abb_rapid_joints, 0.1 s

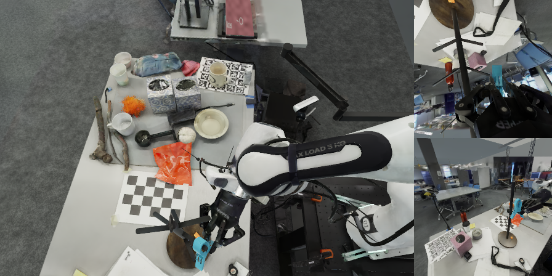R joints 45 -1 -51 -135 73 129 -103, 564 93 345, 37 71 -59, -77 59 23, 23. Camera 571 160 1085, 1 -46 -89, -100 -4 1
MoveAbsJ [45.1,-0.7,-50.6,-135.0,73.0,129.3,-102.8], vmax, fine, tool0;
g_MoveTo 23.4;

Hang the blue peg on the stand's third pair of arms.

g_MoveTo 5.2;
